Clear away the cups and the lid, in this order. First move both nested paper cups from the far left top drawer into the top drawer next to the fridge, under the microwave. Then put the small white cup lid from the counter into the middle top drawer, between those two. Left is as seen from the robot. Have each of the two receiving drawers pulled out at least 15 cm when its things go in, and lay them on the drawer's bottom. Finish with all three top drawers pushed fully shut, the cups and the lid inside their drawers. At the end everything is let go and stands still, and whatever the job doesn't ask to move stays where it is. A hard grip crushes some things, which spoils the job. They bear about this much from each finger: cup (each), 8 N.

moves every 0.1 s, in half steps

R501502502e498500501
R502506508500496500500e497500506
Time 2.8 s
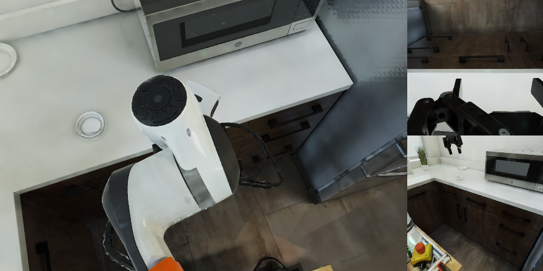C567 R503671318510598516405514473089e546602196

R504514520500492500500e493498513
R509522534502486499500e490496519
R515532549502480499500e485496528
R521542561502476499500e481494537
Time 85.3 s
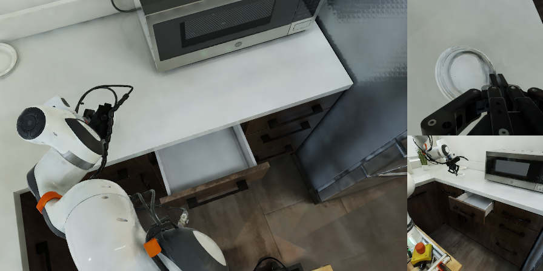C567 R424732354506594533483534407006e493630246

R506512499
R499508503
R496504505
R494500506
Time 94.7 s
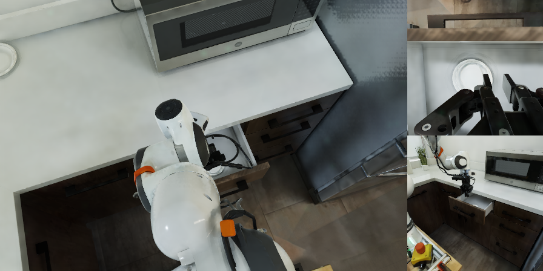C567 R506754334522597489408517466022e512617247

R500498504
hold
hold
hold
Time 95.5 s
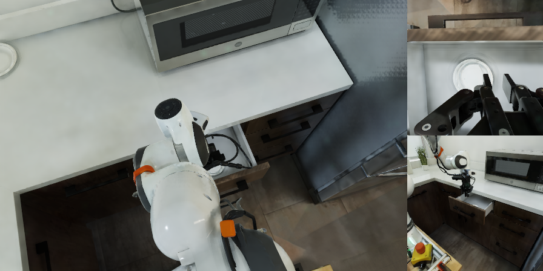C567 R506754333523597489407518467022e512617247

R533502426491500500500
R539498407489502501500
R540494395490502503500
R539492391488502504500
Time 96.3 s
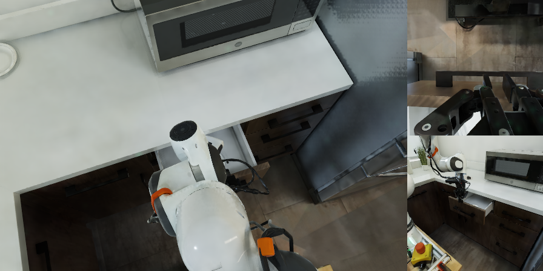C567 R518755310525594478407516466022e521610240

R518554427511498521500
R510574447519498526500
R501588468523496531500
R500594482526496532500
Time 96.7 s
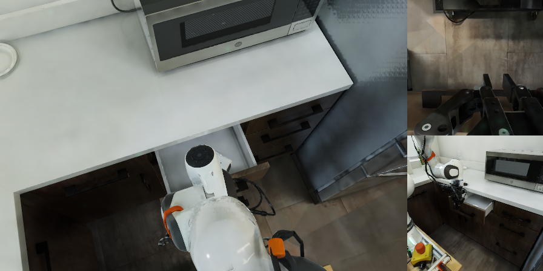C567 R519765302513598485406508468022e524609240

R502596499526496527500
R509596509526494523500
R510580524521494514500
R510562536514494506500
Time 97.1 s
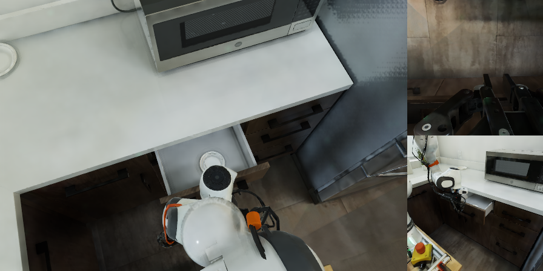C567 R517776302501600494405500468022e520613247

R506538542510496502500
R498520548507496501500
R495512550505496502500
R496508548505496502500
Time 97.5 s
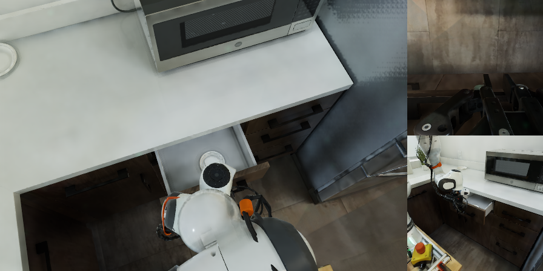C567 R516780307501600497406500467022e518617252

R491508559508498502500
R485506578511498503500
R477506598514498506500
R473506612517498507500
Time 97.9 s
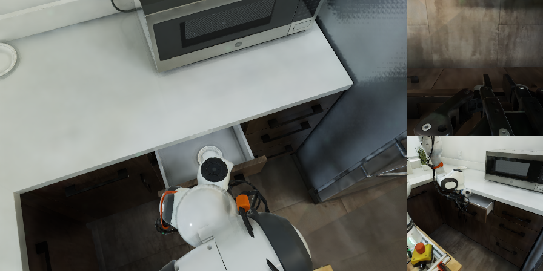C567 R514780314500600499406500467022e517619254

R469506621519498506500
R469506625522498507500
R467506626522498507500
R469508625522498507500
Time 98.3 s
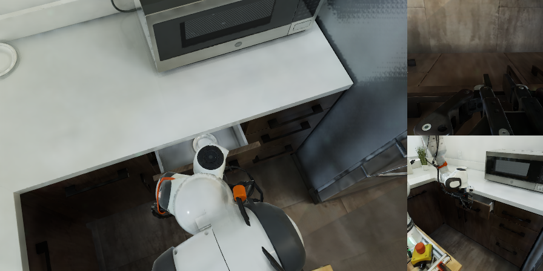C567 R510780325497600505406499467022e517622258

R469508625523498506500
R470508622523498506500
R473508612520498503500
R478508600515498503500
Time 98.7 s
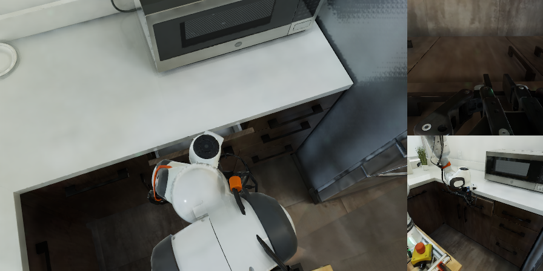C567 R504780340495599512406499466022e515627263

R484506585512500501500
R488506572508500502500
R492506558
R495506550e486526516
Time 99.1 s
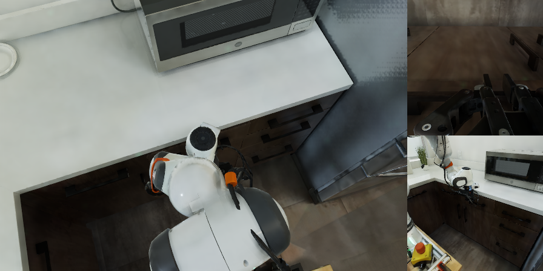C567 R502780348494599515406499466022e514630265

R497506545e485524515
R498506544
R498506544
R499506541
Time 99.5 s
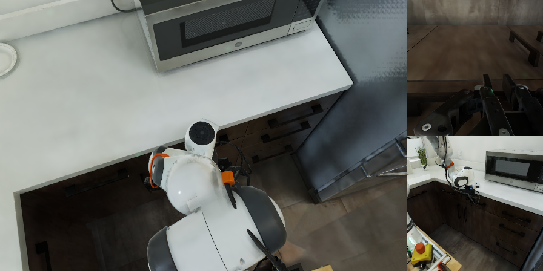C567 R501780350494599513406499466022e513631266

R499506541506500499500
R498504544508500498500
R497502542508500498500
R497502542509500500500
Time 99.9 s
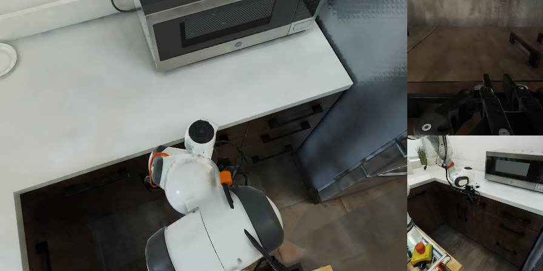C567 R501781350494599512406499466022e512632266

R505492522509500500500
R513484500509502500500
R523474474509502500500
R532462449509500500500
R537446428504500500540
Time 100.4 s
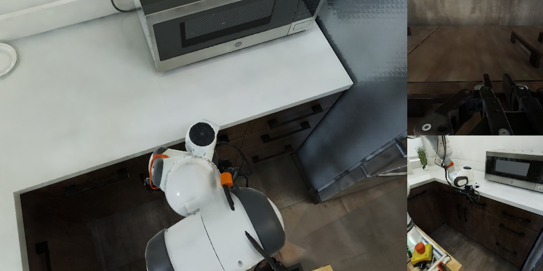C567 R502779349495599514406500466024e513630264

R539432416502498499540
R537414424496498497540
R531402434494498497540
R524394439489498497540
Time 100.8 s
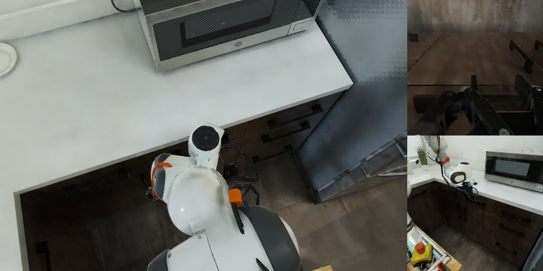C567 R506768341497599512406501466058e515621255

R518394445487500498535
R518396448486502499526
R518398449485502497517
R516402453486502499508
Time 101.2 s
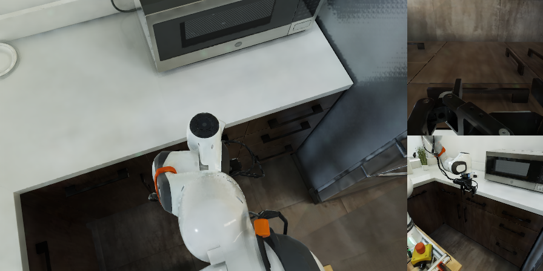C567 R507753337500600505406501465089e521613245

R515404456487502498500
R509434466491500500500
R507462474
R503486480
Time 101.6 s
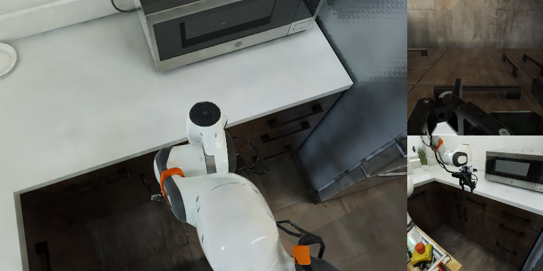C567 R508743334500600500406500466088e528608240

R503500485
R504504486
R503502489
R502500492
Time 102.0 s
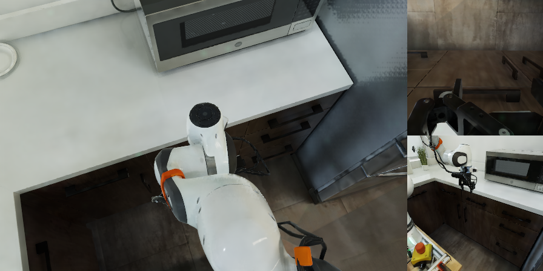C567 R509744332501600499406500466088e528608239

R502498495
R499496498
R498496501
R499498503
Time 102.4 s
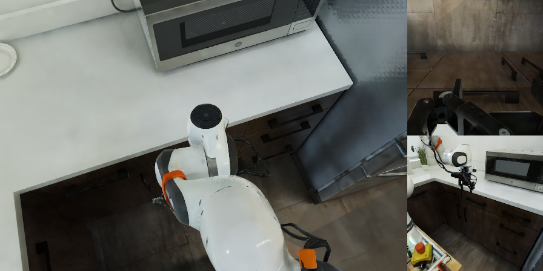C567 R509743331500600499406500465088e529607238

R500500504
R500502504
R500502504
hold
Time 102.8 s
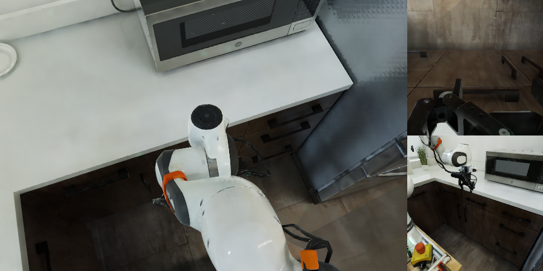C567 R509743332500600500406500466088e530607238

hold
hold
hold
hold
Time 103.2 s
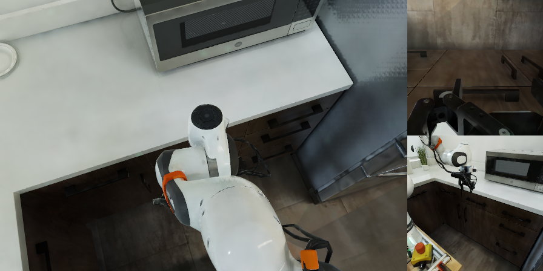C567 R509743332500600500406500466088e530607238

hold
hold
hold
hold
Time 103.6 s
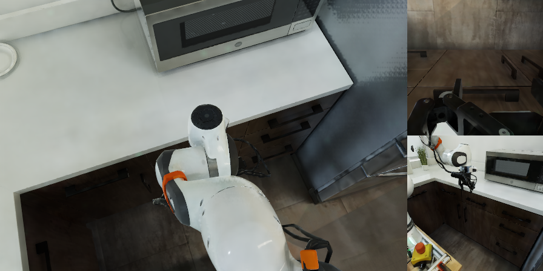C567 R509743332500600500406500466088e530607238

hold
hold
hold
hold
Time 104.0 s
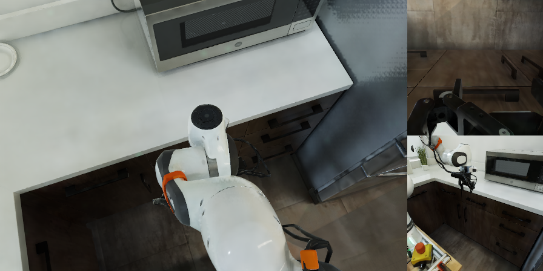C567 R509743332500600500406500466088e530607238

done
